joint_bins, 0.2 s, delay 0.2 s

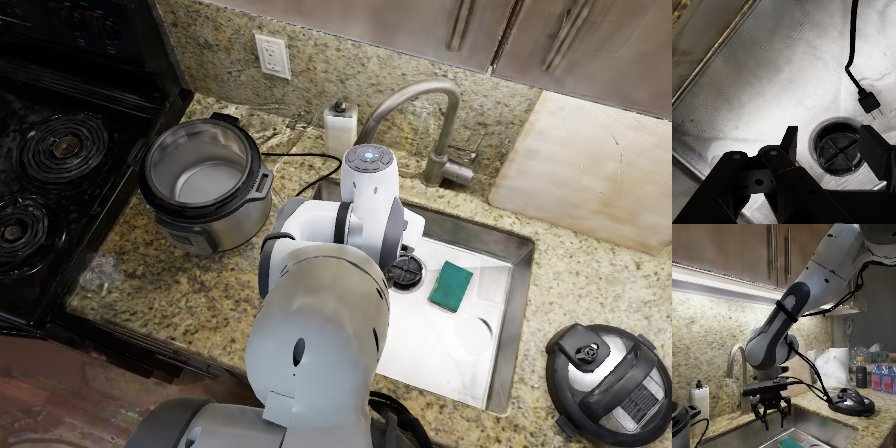R joints 19 5 -18 -134 -5 132 57, 479 -1 224, -11 -10 -99, 77 62 -15, 45. Camera 147 -18 1105, 43 11 -90, 25 -97 0

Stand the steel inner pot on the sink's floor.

136 125 141 143 120 103 147 150
